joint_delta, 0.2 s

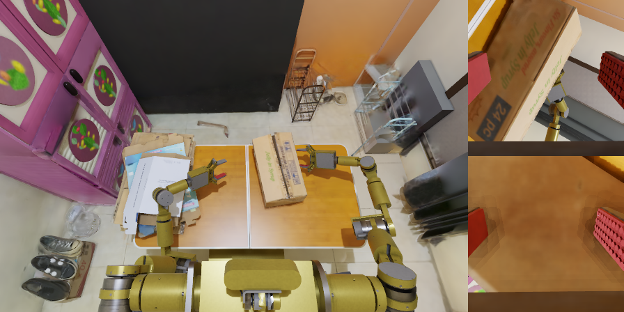R joints -58 71 -106 47 -95 66 41, 631 -280 86, 32 78 -53, -76 -12 -64, 82. L joints -93 -107 97 -117 -38 76 -61, 533 116 184, 51 -80 -33, 47 -6 88, 81. Camera 54 49 1323, 43 2 -90, 0 -100 -2

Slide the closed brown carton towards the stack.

R497508499505500496504501 L508527544507503455453502
